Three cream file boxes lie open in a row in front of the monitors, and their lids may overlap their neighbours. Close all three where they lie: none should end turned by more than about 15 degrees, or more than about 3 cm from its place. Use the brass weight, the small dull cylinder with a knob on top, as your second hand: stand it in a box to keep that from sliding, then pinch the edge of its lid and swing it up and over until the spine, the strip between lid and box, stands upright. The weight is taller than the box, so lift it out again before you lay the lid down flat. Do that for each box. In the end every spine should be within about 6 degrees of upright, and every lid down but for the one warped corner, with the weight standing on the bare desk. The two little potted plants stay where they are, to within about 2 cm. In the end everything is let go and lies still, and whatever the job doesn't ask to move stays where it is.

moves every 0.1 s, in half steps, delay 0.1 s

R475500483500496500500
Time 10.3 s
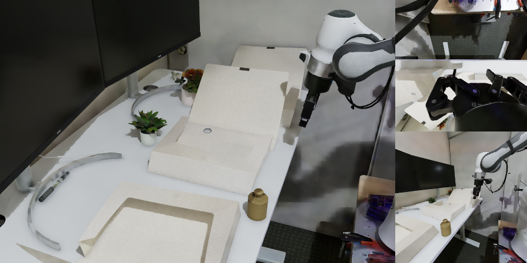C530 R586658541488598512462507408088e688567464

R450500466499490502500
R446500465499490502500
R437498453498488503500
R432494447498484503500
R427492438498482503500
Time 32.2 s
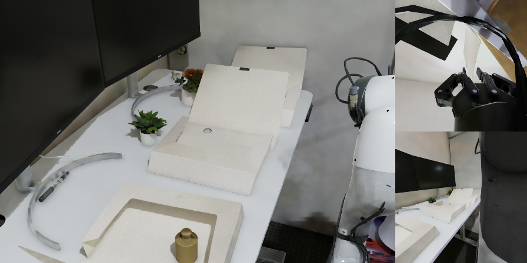C530 R508663376407463503476554419038e603591437

R460512486511506499500
R465514490511504496500
R469516494509504495500
R471516495509502495500
R472518496508502493500
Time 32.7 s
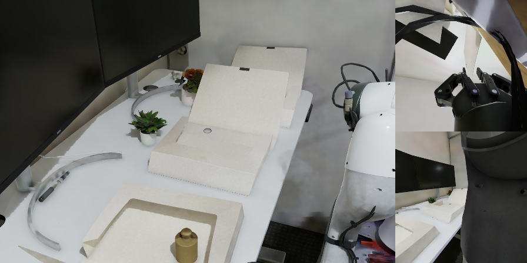C530 R502661374408460504473554420038e601594436

R472518496509502492500
R474520497509504492500
R473518499509504492500
R477520500509502492500
R482524501509502492500
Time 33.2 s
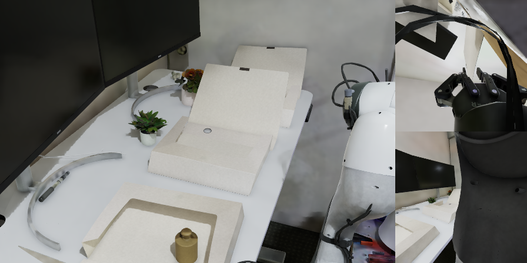C530 R499659374408460504473553420038e601594437

R487526500511502493500
R490526500511504493500
R490526500508504493500
R490524500508504493500
R492522501507502495500
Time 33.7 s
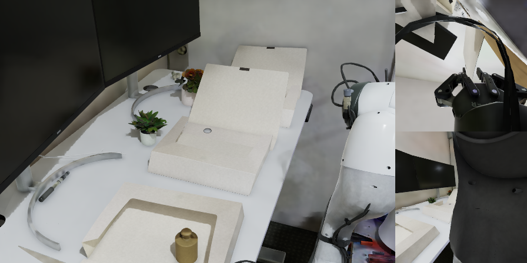C530 R498660373408461504473555421038e601595437

R493514502505502497500
R496508502
hold
hold
hold
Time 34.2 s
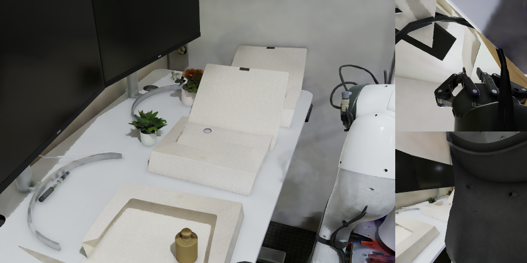C530 R496662374407462504474558423038e600596437

hold
R505498504501500498462
R508496506502498497462
R509484512508500496465
R510470516515500494474
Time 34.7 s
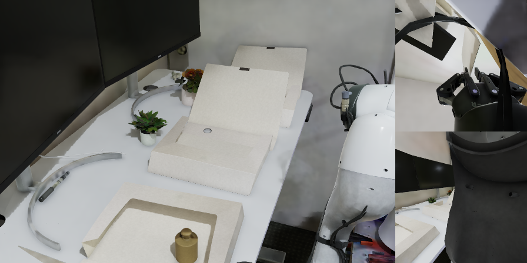C530 R496663373407463503474558423021e600595437

R514456521516500492483
R517444526516498492493
R522432537510498497500
R526422548503498500500
R528422558
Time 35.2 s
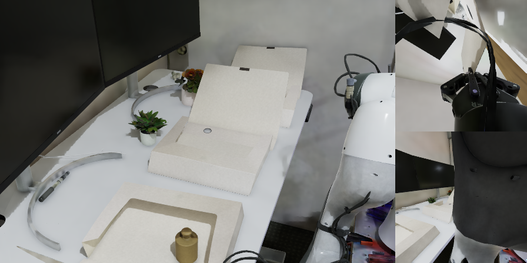C530 R497659375406466501477564427002e602590440

R529426566498502503498
R530434569485502506498
R528442571473502509498
R529450573462502513498
R529454576455504515498
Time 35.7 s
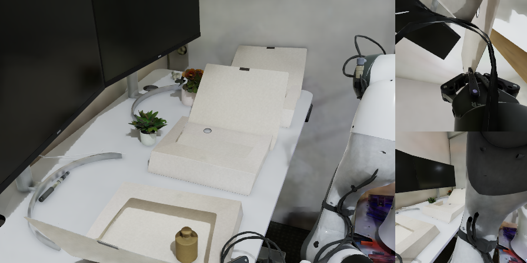C530 R499651381406465501476561424002e606583444

R531458580451504517498
R531462583448504518498
R533468584448502518498
R532472586449502516498
R528480571463504512498
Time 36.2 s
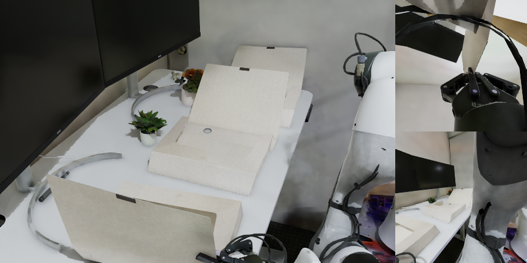C530 R502645392410459514471532410002e607581445

R527484567467504510498
R526488564470504509498
R522492556477504507498
R524494554477504507498
R524496554477504507498
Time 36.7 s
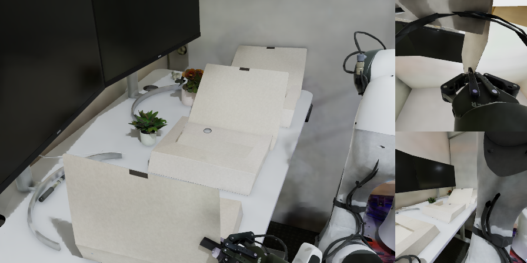C530 R504643398412457522470513405002e607581446

R522496553479504507498
R520496546483504505498
R520498546483504505498
R520500549483504505498
R522500550482504506498
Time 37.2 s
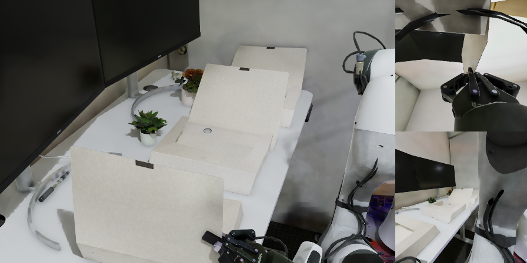C530 R505643402414457526470503405002e607581447

R522502550482504506498e493494522
R518502545486504504498e493494522
R518502539490504503498
R515502532496504502498
R513502528
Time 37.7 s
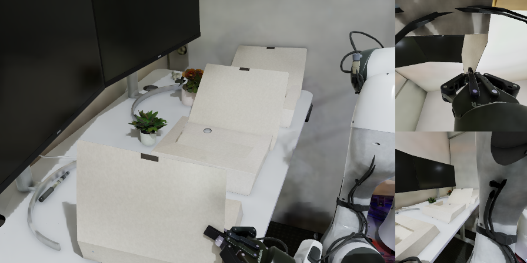C530 R506643405414457529470495405002e606580449

R513502528
R513502528
R513502525
R512502520
R510502513
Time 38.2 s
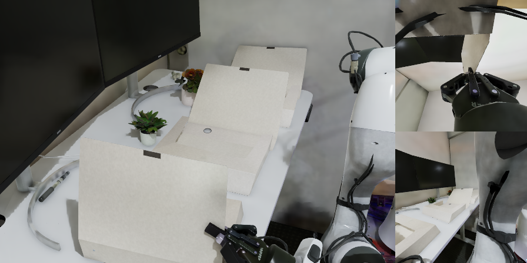C530 R506643406415457530469494405002e606580449

R510502510
R510502510
R508504509
R506504505
R504504501
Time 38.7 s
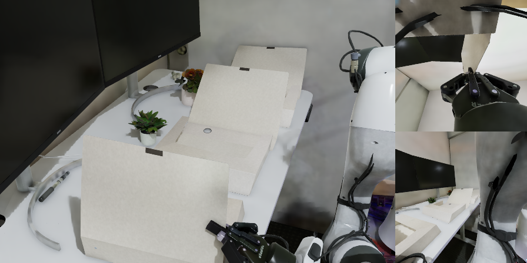C530 R507642408415457531468494405002e606580450

R504504498
R502504497
R502504497
R502504497
R492504478507502498498
R484502459514502496498
R487498455523500493498
R491494450531498489498
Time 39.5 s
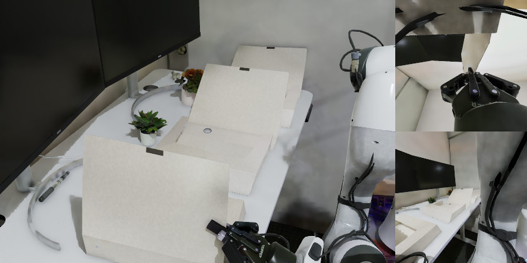C530 R507642408415456531467497406002e606580450

R496492469522496492498
R503492487511496496498
R505492494505496497498
R506492502497496500498
R504494508493496502498
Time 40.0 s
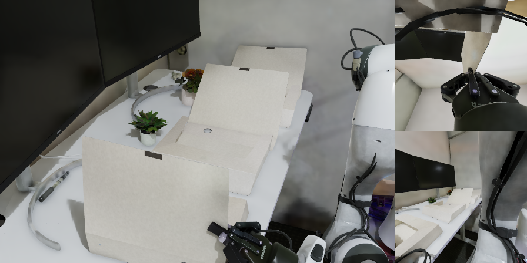C530 R507642407414457528466505406002e607579450

R503494512488498503498
R502496514486498504498
R502498514485498506498e490502513
R502498514485498506498e486504514
R500500516483500505498
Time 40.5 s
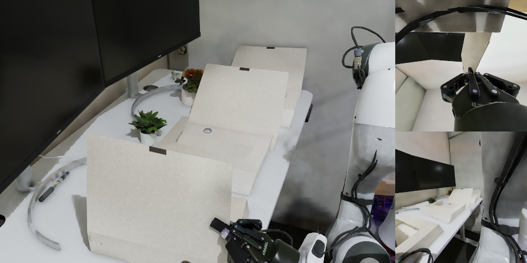C530 R509642410415457531467498406002e607578451

R497500508489500504498
R494500501492500504498
R494498498495500503498
R494498495
R494498495
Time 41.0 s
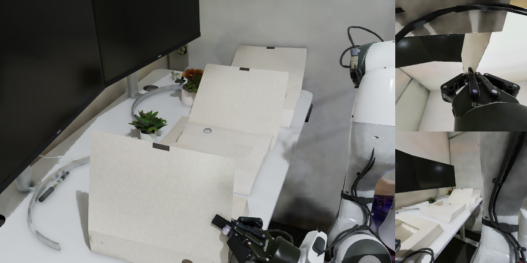C530 R510642412415457532467494406002e607578453

R494498495
R494498495
R494498495
R492498494
R492498494
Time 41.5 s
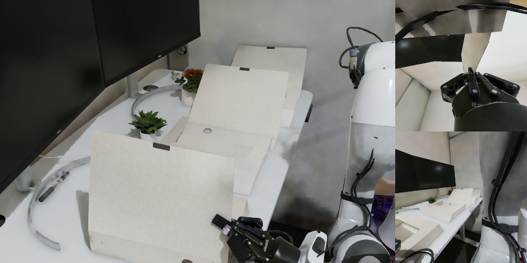C530 R510642412416457533467492406002e606578453

R492498494
R494498495
R495498493
R497498495
R498498496
